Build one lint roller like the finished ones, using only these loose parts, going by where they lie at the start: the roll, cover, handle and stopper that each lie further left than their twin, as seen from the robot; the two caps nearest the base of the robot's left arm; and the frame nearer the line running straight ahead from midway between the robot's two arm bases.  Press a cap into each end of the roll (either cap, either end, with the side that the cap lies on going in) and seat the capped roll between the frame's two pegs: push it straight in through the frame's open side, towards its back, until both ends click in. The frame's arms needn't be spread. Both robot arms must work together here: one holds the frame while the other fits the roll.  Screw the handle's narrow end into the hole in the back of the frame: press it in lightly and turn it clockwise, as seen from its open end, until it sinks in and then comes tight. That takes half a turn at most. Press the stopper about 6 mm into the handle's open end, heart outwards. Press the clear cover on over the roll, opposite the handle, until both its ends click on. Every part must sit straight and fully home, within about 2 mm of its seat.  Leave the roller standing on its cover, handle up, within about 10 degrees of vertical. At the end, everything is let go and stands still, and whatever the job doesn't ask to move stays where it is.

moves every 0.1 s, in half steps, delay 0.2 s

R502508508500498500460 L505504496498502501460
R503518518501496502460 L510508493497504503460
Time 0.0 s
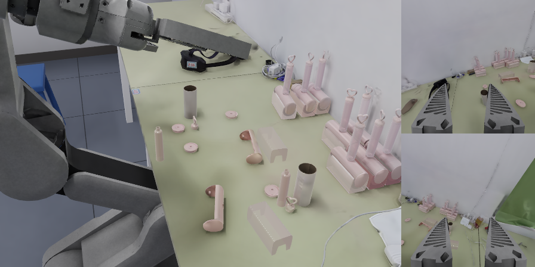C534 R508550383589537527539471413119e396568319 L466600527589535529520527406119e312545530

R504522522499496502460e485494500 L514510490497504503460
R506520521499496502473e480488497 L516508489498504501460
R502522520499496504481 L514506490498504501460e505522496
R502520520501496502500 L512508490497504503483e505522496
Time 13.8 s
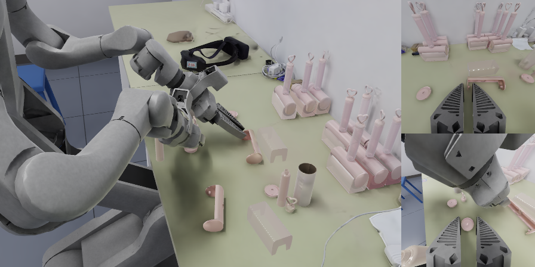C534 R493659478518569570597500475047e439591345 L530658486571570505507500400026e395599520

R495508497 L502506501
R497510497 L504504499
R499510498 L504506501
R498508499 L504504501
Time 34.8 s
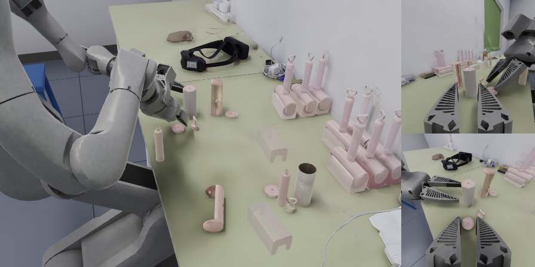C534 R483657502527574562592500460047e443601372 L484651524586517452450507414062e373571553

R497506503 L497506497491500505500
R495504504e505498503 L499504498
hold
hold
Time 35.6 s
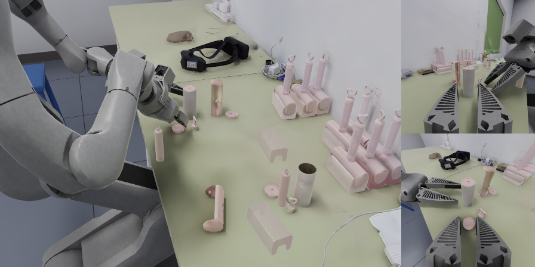C534 R483659502528574560590500457047e442601373 L484651523585517450450501414062e373572553

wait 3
R498502501 L501500498
R498504501 L505500495
R500504500 L507500494
R502504499 L507500494
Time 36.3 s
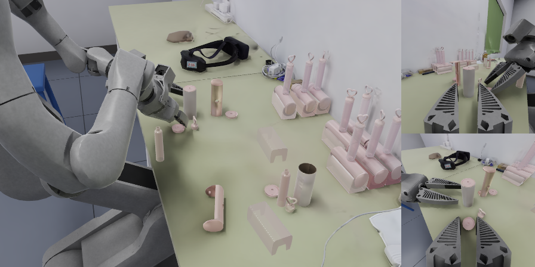C534 R483659502528574560591500458047e442601373 L484652523585517451450500414062e373572553

R502504499 L507500494
R500504500 L506500492
R500504500 L506500492
R500506500 L506500492
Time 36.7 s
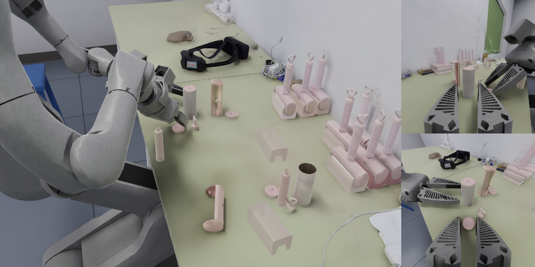C534 R483659502528574560590500457047e442601373 L485652522585517451450500414062e373572553

R499506498 L509500493
R499506498 L509500493
R500504500 L505500495
L505502495
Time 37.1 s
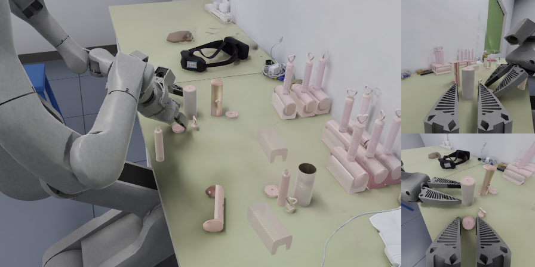C534 R483660502529574560590500457047e442601373 L486652521585517451450500414062e373572553

L507502494
L507502496
L507502496
L507502496
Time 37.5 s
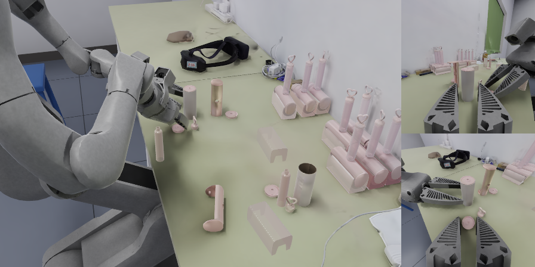C534 R483660502529574560590500457047e442601373 L487652520585517450450500414062e374573553

L507502496
L507502496
L507502496
L507500496
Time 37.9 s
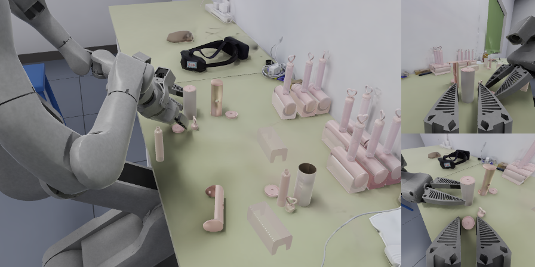C534 R483660502529574560590500457047e442601373 L489652519585517450450500414062e374573552

R498504501 L507502496
R500506500 L509502493
R500506500 L505502496
R501504498 L506500498
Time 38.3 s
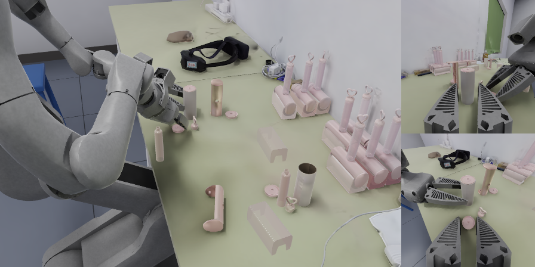C534 R483661502528574561591500458047e442601373 L490652518585517450450500414062e375574552

R501504498 L506500498
R501506498 L505502496
R501506498 L503500497
R501506498 L503500497
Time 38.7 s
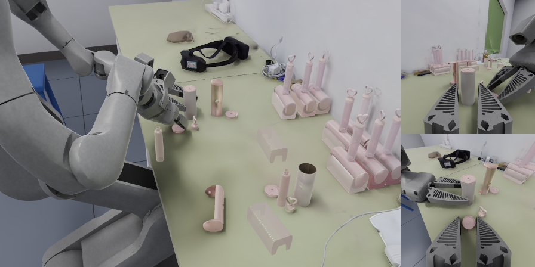C534 R483662502528574561591500458047e442601373 L491652518585517450450500414062e375574552

R501506498
R501504498
hold
R501500498500502500471 L502500499502500499464
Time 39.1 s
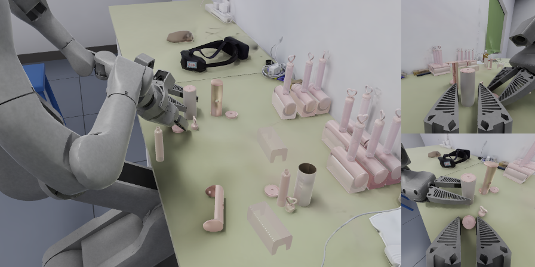C534 R483662502528574561591500458047e441601372 L491653518585517451450500414062e375574552

R501500498500502500471 L502500499500500500464
R501502498498500501483e508496498 L500500500500500500482
R501502498498500501483e510496499 L500500500500500500486
R502500499500500500483 L500500500500500500486
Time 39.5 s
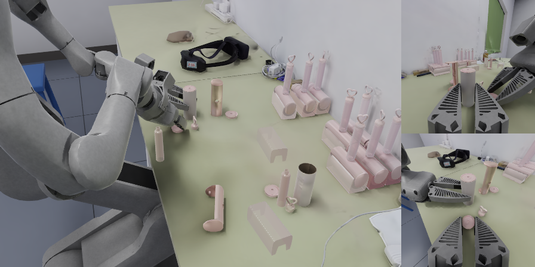C534 R482662502529574561590500457036e441601372 L491653518585517451450501414041e376574552

L500500500500500500486
hold
hold
hold
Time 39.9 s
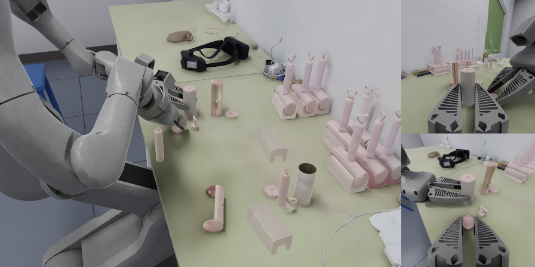C534 R483662502529574561590500457036e442601372 L491653518585517451450501414041e375573553

hold
R499480498 L498474501
R501460498 L498446499503500497490
R508444500502498499490 L487446499513500488490
R508442500504496501490 L478460496522504481490
R517442493508496500490 L476464495524504474490
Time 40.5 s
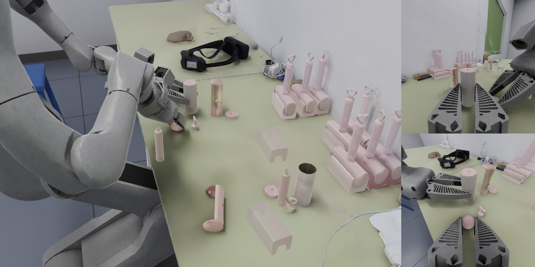C534 R482657501528575561591501458036e443600372 L491645517586515451450506414041e373570554

R522444490510496497490 L477464498525502472490
R520454490508496498490 L485482500537502471490
R517460493506496500490 L494494502549504469490
R515464496506496500490 L499498504553502468490
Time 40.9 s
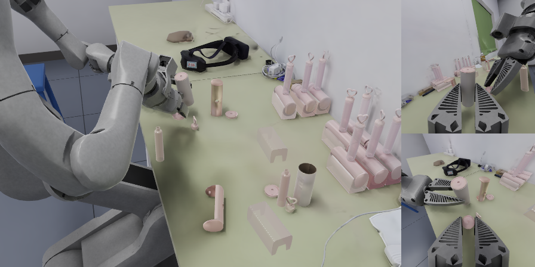C534 R484648500526571565592503461036e446598368 L487639515586510451450534420041e371569555

R513470496 L499498504540502474490e479508491
R512470497506498498490 L497504505541502476490e474508491
R512466499506496500490e522482481 L496506501550502471490
R516462498506496498490e524480481 L496504501556502469490
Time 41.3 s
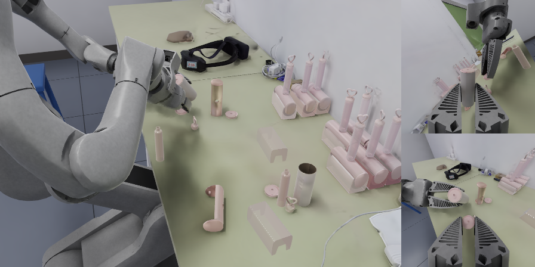C534 R486643499523570568593505463036e449596365 L487639516587509451459569440041e368569554

R516468499 L496502501540502478490
R511468503506498498490 L496502499541502476490
R510466505506498500490 L498502501554504470490
R512462505506496500490 L501498502559504466490
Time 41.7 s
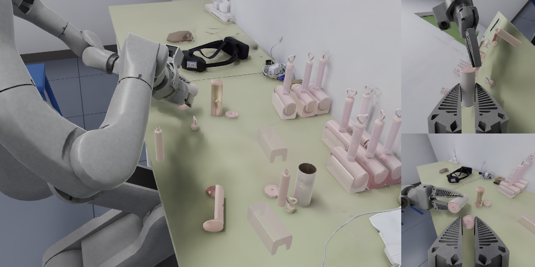C534 R487638498522568570594506465036e452593362 L487640516587509452474592470041e364568553

R507472504 L499498502540502478490
R510470505506498498490 L499498502539502476490
R507466510506498500490 L498500501554506470490
R510462512506496500490 L501496504561504466490
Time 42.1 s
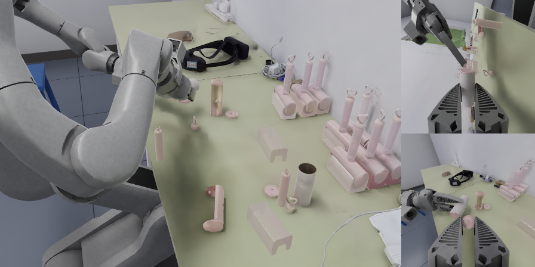C534 R488633499520565573594507468036e454592361 L487641516587509452492600504041e360567553

R507472509 L499496504539502476490
R507474509504498499490 L497498503537502477490
R506470513504498501490 L498500501550504471490
R505464517506496500490 L500496500559504466490
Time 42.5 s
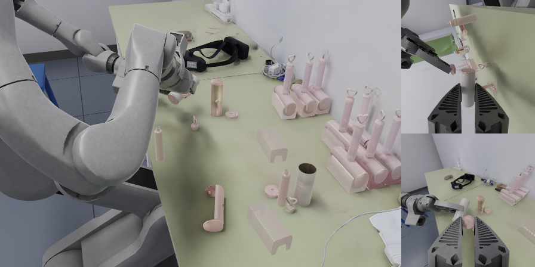C534 R489629500518563575595509470036e456590361 L487641516587508452512592537041e358567552

R506472513 L501496502541504476490
R506474515504498499490 L501498502539504476490
R507470519506498500490 L500500500548504472490
R504466522506496500490 L503494503553502468490
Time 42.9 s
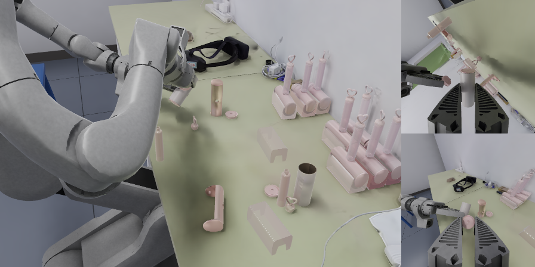C534 R489625502516562577596510472036e457590362 L487641516587508451530570565041e357568551

R505472517 L502496506543502475490
R503470518504498499490 L502498506543502475490
R504470520504498501490 L501500504550504471490
R504468522506496500490 L504496505555504468490
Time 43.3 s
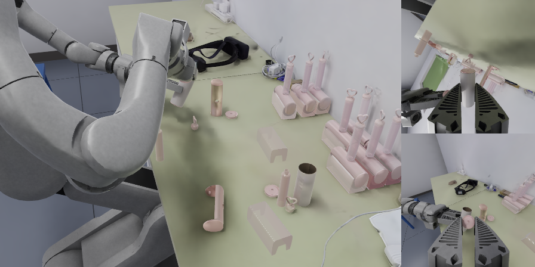C534 R489620506514560579596511475036e459589364 L487641516587508451543537582041e357571550

R503472518504496501490 L504494507544502473490
R507464523506496500490 L506468507533500476490
R503454532508496500490 L506446507529500479490
R504448536508494500490 L502434506529500479490
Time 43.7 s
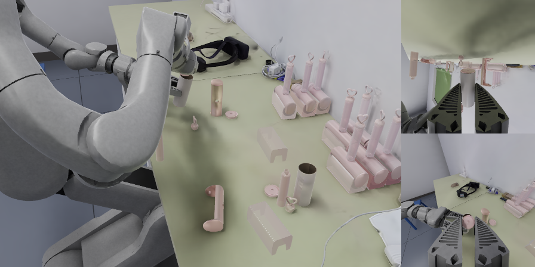C534 R488616509511557581597513478036e461588366 L487639517587507452548501587041e357572549

R502444537509494502490 L496436501529500479490
R504462522506496500490 L496464499518500489490
R503482510 L495490497505500496490
R505492503
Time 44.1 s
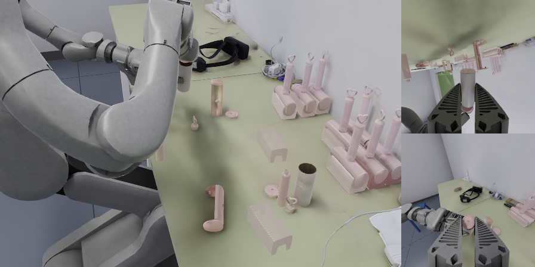C534 R488608515507554584597515482036e464587370 L488627517588504453547479586041e355568551

R505492503
R505492503
R505494503
R502496501
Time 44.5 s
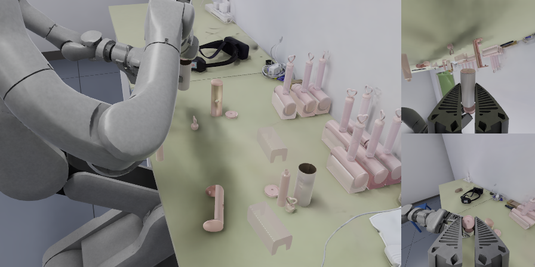C534 R488608515507553584597515482036e464587370 L488627517588504453547478586041e355567551

R502496501
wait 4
R499504496
R498506494
R495510491
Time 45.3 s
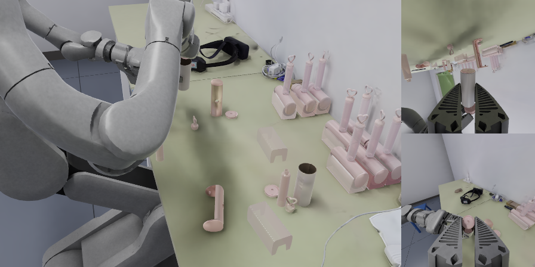C534 R489607515508553584597514482036e465587370 L488627517588504453547478586041e355567551

R493512491
R493512491
R494510493
R495510497
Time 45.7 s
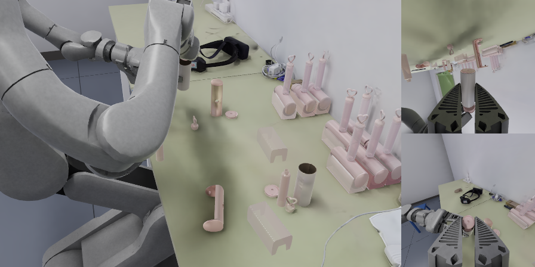C534 R489608514508553585597514482036e464587369 L488627517588504453547478586041e355567551

R496512499
R494514500
R494516500
R496516499
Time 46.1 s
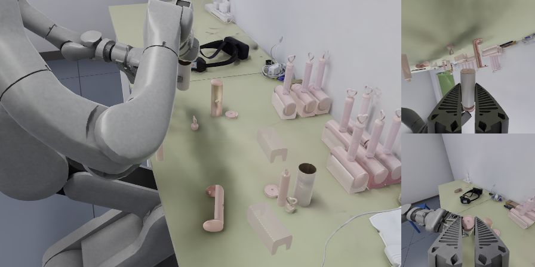C534 R489609514508552585597514482036e463587368 L488627517588504453547478586041e355567551

R494516500
R494514500
R494514500 L500498500
R494514500 L502496499
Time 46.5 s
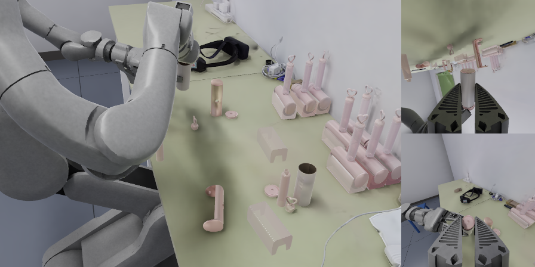C534 R489610514508553585597514482036e463588368 L488627517588504453547478586041e355567551

R493512498
R495510497
R497510497
R497510497
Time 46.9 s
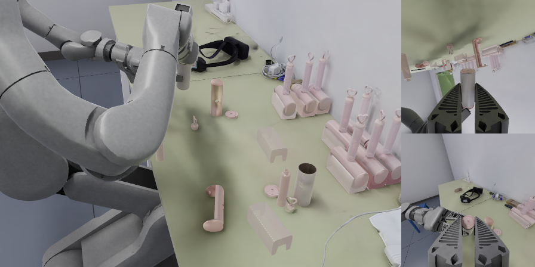C534 R488611515508553585597514482036e463588368 L488627517588504453547478586041e355567551

R497510497
R498506499
R498506499
R498504499
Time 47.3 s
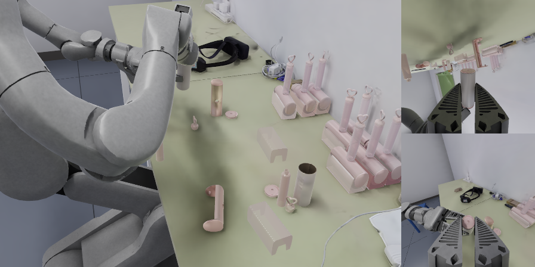C534 R488611514508553585597514482036e462588368 L488627517588504453547478586041e355567551

R498504499
hold
R500500500 L500500500
hold
R500500500500500500514
R500500500500500500507
R500498500500500500505
hold
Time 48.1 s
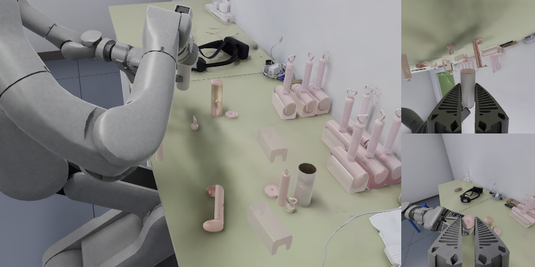C534 R488612514508553585597514482043e462588368 L488627517588504453547478586041e355567551

hold
R501496502
R502488499
R504482499
R506478498
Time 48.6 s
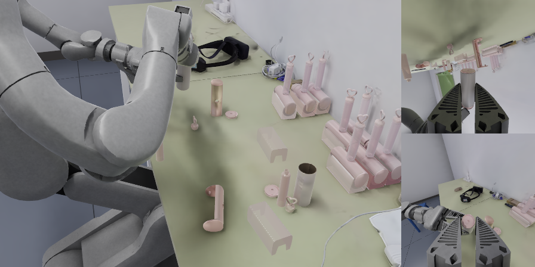C534 R488612514507553584597515482043e463588368 L488627517588504453547478586041e355567551

R506476498
R504482501
R502488501501500498473
R502492501501500498473
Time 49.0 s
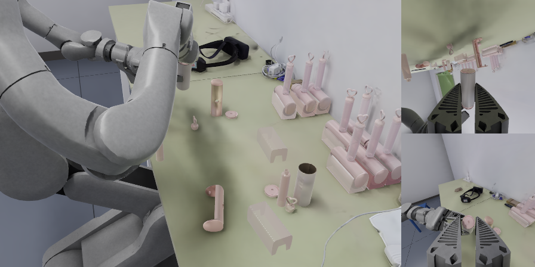C534 R488610514508553584597515482043e463587368 L488627517588504453547478586041e355567551

R502492501502500499488
R504494501
R504494501
R504496501
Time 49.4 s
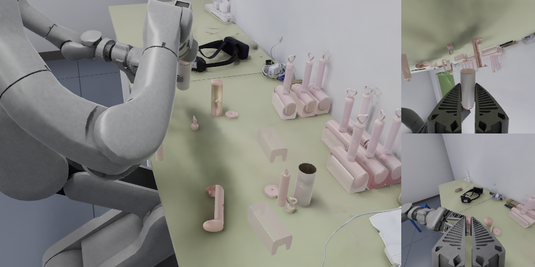C534 R488609514507553585597515482014e463587368 L488627517588504453547478586041e355567551

R502498501
R502504501
R501508502
R499512502
R494516500 L499498498
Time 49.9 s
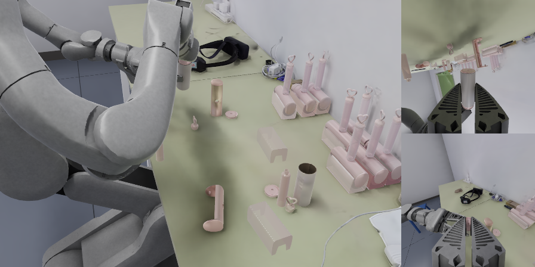C534 R489608514508552585597514482014e463587368 L488627517588504453547478586041e355567551

R494516500496500501500 L501494498
R493514498 L501494498
R491514498 L500494500499502498490
R491514498 L500492500
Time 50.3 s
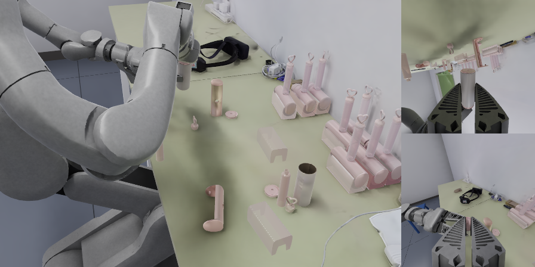C534 R489610514509553585597514481014e463587368 L488626517588504453547478586041e355567551

R493512498 L502492499
R493512498 L503490497499500498490
R493516496 L501488498
R493518496497498503500 L501488498
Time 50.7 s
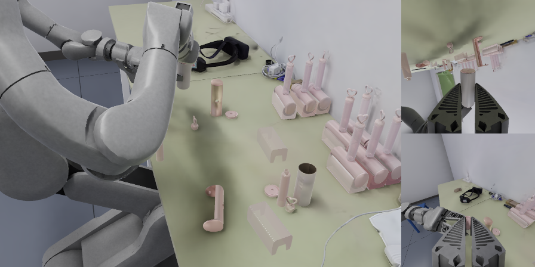C534 R489610514509553585597514481014e463588368 L488626517588504452547478585041e355567551

R490520495 L501486496501500496490
R490522495 L503482495
R490522495 L503480495498502494490
R490524495 L503476495498502494490
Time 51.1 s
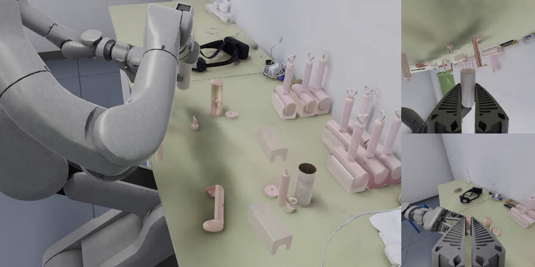C534 R489611514508552585597514482014e463588368 L488626517588504453547478586041e355567551

R490526493494498502500 L502474493498502494490
R490526493494500502500 L502472493500502494490
R490526493494500502500 L502474493500502494490
R490526493494498502500 L504474493498502494490
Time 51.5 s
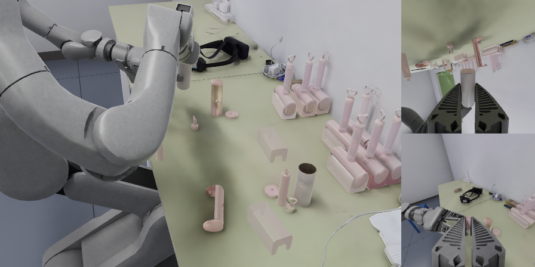C534 R489611514508552585597514482014e463588367 L488626517588504453547478586041e355567551

R487528491493498504500 L502474491498502494490
R489528491493498504500 L502476491498502494490
R489526491494498502500 L502474491498502494490
R489526491494498502500 L504474491500502492490
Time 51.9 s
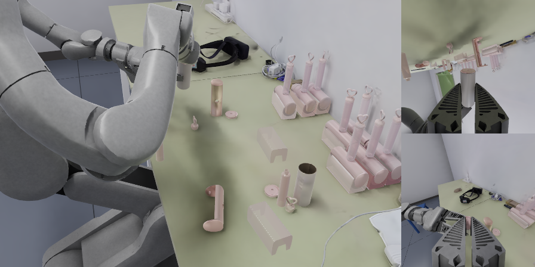C534 R489611514508553585597514482014e463588368 L488626517588504453547478586041e355567551

R489526491494498502500 L504474493500502492490
R488526493494500502500 L502472493498502494490
R488526493495498504500 L502472493498502494490
R487526491495498504500 L502474491500502494490
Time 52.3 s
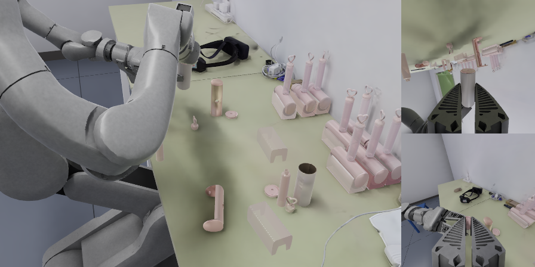C534 R489611514509553585597514482014e463588368 L488626517588504453547478586041e355567551

R487528491495498504500 L502474491500502494490
R487526491494498502500 L502474491498502494490
R487526491494498502500 L502474491498502494490
R487526491494498502500 L502472491498502494490
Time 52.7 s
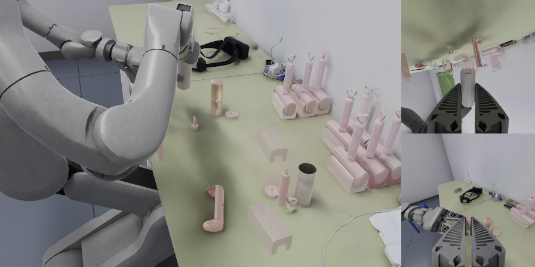C534 R489611514508553585597514482014e463588368 L488626517588504453547478586041e355567551

R492516494496500501500 L501484496
R499504496498500501500 L501496498501500498490
R501500498 L502500499
R501490496 L499498504495502505490
R500480492 L496498507491506513490
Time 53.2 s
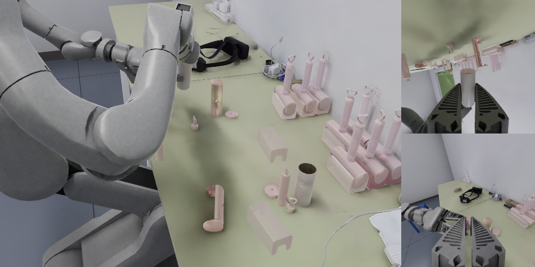C534 R489611514508553584597514482014e463587368 L488626517588503453546477586041e355566552

R500478494 L493500506493506512490
R503486495504498499540 L489504505492506515490
R509496495503496497540 L490502507489506520490
R513512496503496497527 L490504507491508519490
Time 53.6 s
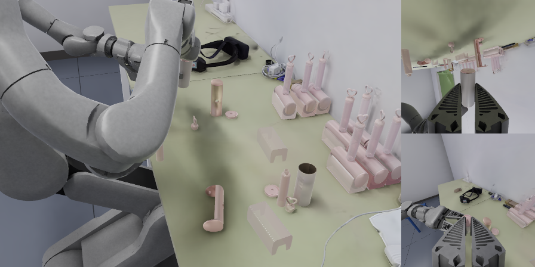C534 R490607513508553585597514482031e464586367 L488625519587506450550487586041e356562554

R512524499504496499508 L487506504491508519490
R510526499 L491506505492506515490
R508530498502498499500 L490506503494506514490e492484502
R508532500504496499500 L491504507492504517490e488484501
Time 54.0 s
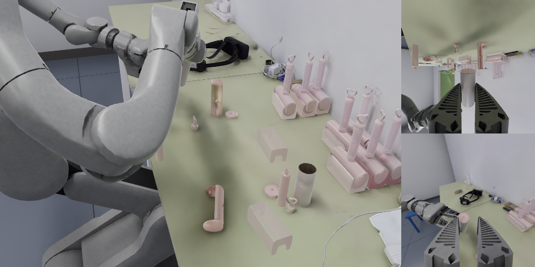C534 R493609513507550586598513485056e464586364 L486625521583513446554499584041e357556557

R508532500502496499500 L489506505492502517490
R510530499502496499500 L489510497470498527490
R510530499504496499500 L493506496448492538490
R510528499504496499500 L493508491449492540490e487494498
